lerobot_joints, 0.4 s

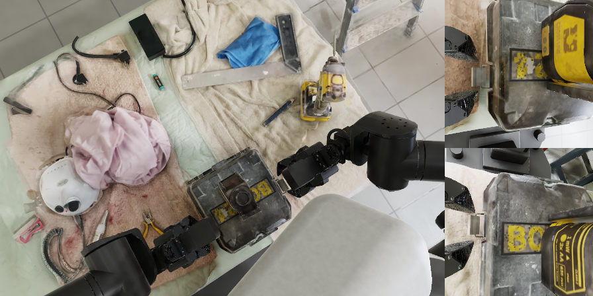R joints 10 -58 38 -128 12 36 46, 208 -159 45, 2 42 -91, 100 -1 2, 42. L joints 109 128 58 -126 44 39 2, 211 88 45, 1 -42 -91, -100 2 -2, 42. Camera 196 35 1076, 16 -10 -98, -52 -86 0
{"right_j1.pos": 10.1, "right_j2.pos": -57.9, "right_j3.pos": 37.7, "right_j4.pos": -127.9, "right_j5.pos": 11.7, "right_j6.pos": 36.1, "right_j7.pos": 45.9, "right_grip.pos": 46, "left_j1.pos": 109.3, "left_j2.pos": 128.5, "left_j3.pos": 57.7, "left_j4.pos": -125.8, "left_j5.pos": 44.2, "left_j6.pos": 38.6, "left_j7.pos": 1.6, "left_grip.pos": 46}

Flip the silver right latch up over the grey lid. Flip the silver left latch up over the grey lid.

{"right_j1.pos": 16.6, "right_j2.pos": -58.7, "right_j3.pos": 28.5, "right_j4.pos": -105.9, "right_j5.pos": -0.4, "right_j6.pos": -0.5, "right_j7.pos": 43.9, "right_grip.pos": 47, "left_j1.pos": 115.1, "left_j2.pos": 119.5, "left_j3.pos": 53.1, "left_j4.pos": -110.7, "left_j5.pos": 30.6, "left_j6.pos": 3.7, "left_j7.pos": -7.4, "left_grip.pos": 46}
